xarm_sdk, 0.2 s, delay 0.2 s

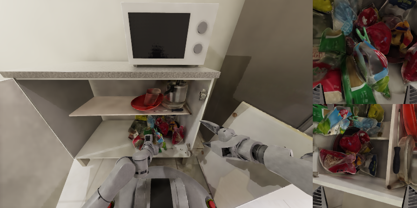R 391 -256 412, 82 20 -53, 52 12 85, 119. L 480 32 182, 73 -17 -66, -9 -98 15, 119. Base. Camera 38 24 813, 86 -1 -51, -1 -100 0
right.set_servo_cartesian([391.0, -256.1, 411.8, 122.3, 0.0, 103.6])
right.set_gripper_position(844)
left.set_servo_cartesian([480.2, 31.9, 182.3, 166.8, -47.4, 4.8])
left.set_gripper_position(843)
base.move(0.0, 0.0, 0.0)

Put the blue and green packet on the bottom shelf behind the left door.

right.set_servo_cartesian([391.0, -256.2, 411.7, 122.3, 0.1, 103.6])
right.set_gripper_position(850)
left.set_servo_cartesian([482.5, 6.4, 192.0, 169.2, -47.3, -1.1])
left.set_gripper_position(845)
base.move(-0.1, 0.0, 0.0)
